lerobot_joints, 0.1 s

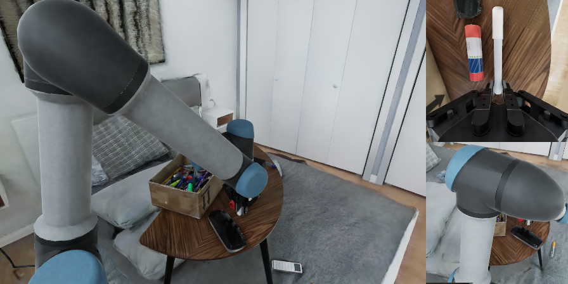R joints -201 -74 123 -139 -90 -21, 493 -47 36, 0 0 -100, 0 -100 0, 14. Camera -48 -365 599, 71 55 -45, 59 -81 -6
{"j1.pos": -201.2, "j2.pos": -74.3, "j3.pos": 122.6, "j4.pos": -138.6, "j5.pos": -89.9, "j6.pos": -21.2, "grip.pos": 16}

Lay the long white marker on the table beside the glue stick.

{"j1.pos": -201.2, "j2.pos": -73.5, "j3.pos": 122.9, "j4.pos": -139.5, "j5.pos": -89.9, "j6.pos": -21.2, "grip.pos": 0}
